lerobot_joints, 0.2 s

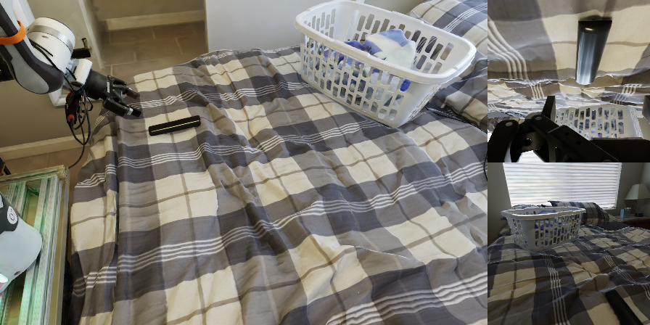R joints 68 17 -3 -141 -93 133 154, 324 379 197, 78 -5 -63, 6 100 0, 88. Camera 341 -492 779, 25 66 -71, 94 -33 2
{"j1.pos": 68.0, "j2.pos": 17.5, "j3.pos": -2.8, "j4.pos": -141.3, "j5.pos": -92.7, "j6.pos": 133.3, "j7.pos": 153.7, "grip.pos": 100}

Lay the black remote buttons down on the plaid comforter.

{"j1.pos": 68.3, "j2.pos": 17.4, "j3.pos": -2.8, "j4.pos": -141.4, "j5.pos": -92.8, "j6.pos": 133.0, "j7.pos": 154.0, "grip.pos": 100}
